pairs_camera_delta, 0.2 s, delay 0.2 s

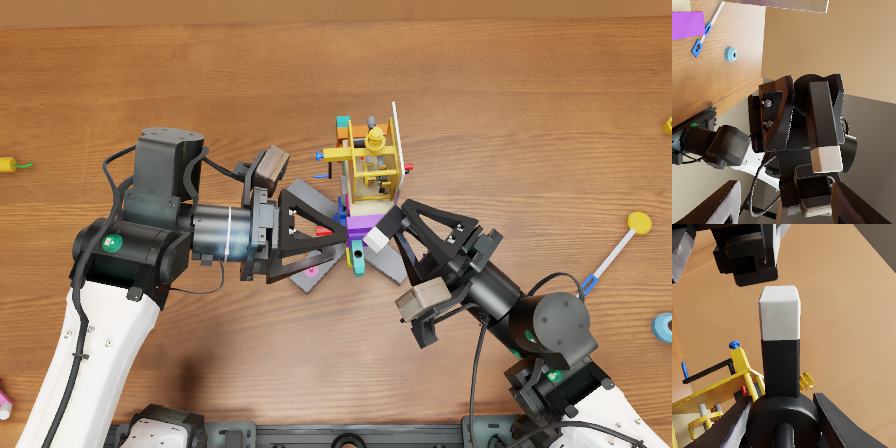R 77 -7 631, -73 -68 4, 39 -47 -79, 32. L -7 20 614, 97 9 24, 26 -44 -86, 47. Camera 913, 0 -34 -94

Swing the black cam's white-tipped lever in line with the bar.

R: position x=-19 y=+9 z=+12 rotation rx=+4.3 ry=+3.0 rz=-7.8 grip=-32 | L: rotation rx=+0.2 ry=+0.0 rz=+0.1 grip=-1
